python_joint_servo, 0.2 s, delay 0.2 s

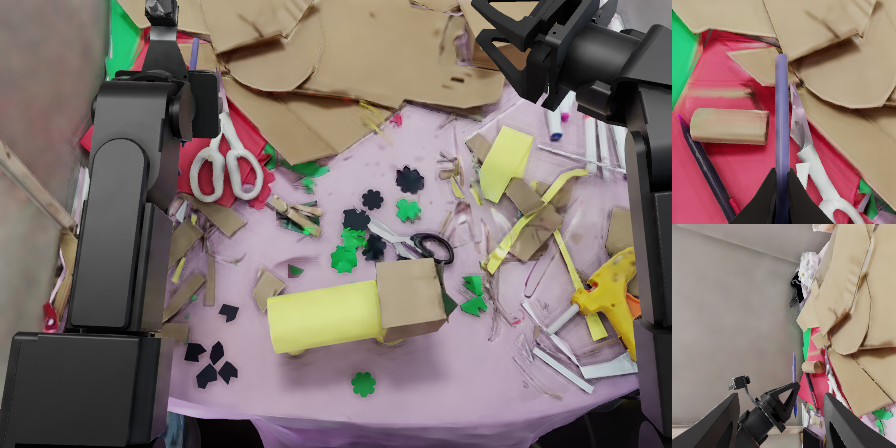R joints -47 12 11 -66 -87 -21 52, 669 -122 245, 64 73 -25, 1 -34 -94, 49. L joints 45 -1 -4 56 4 1 -60, 677 189 105, 65 -2 -76, -3 -100 0, 6. Camera 288 38 657, 38 -3 -92, -1 -100 3
right.servo_j([-0.821, 0.206, 0.198, -1.148, -1.510, -0.369, 0.910])
right.gripper.move(0.049)
left.servo_j([0.780, -0.012, -0.076, 0.976, 0.063, 0.017, -1.039])
left.gripper.move(0.006)

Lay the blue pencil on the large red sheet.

right.gripper.move(0.050)
left.servo_j([0.775, -0.012, -0.076, 0.811, 0.064, 0.009, -0.890])
left.gripper.move(0.002)
